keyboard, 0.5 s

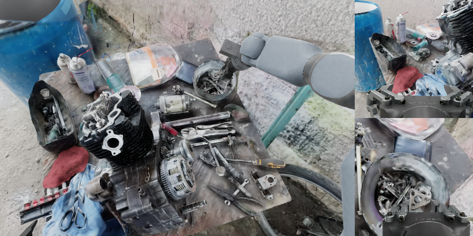R 183 820 675, -20 89 41, 36 -33 87, 41. L -398 666 95, 18 59 79, 98 -2 -20, 103. Camera 901, 0 87 49, 100 0 0

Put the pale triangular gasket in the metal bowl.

R> a3 f14 w6 q1 z12
